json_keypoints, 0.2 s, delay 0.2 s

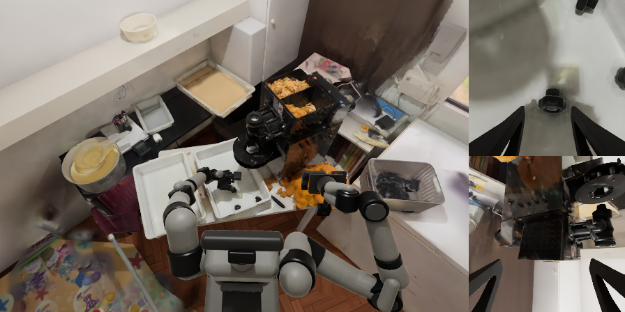R 279 -258 561, 77 -3 -63, 2 100 -2, 89. L 475 61 59, -3 -49 -87, -100 7 -1, 47. Camera -146 0 1324, 54 4 -84, 3 -100 -2
{"right": {"points": [186.1, -254.3, 637.3, 277.8, -312.5, 562.5, 279.7, -203.2, 559.8]}, "left": {"points": [478.5, 119.9, 163.7, 441.9, 62.9, 59.2, 508.7, 58.4, 59.7]}}

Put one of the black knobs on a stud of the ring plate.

{"left": {"points": [475.7, 118.5, 161.1, 438.2, 60.7, 57.2, 505.8, 55.9, 57.5]}}
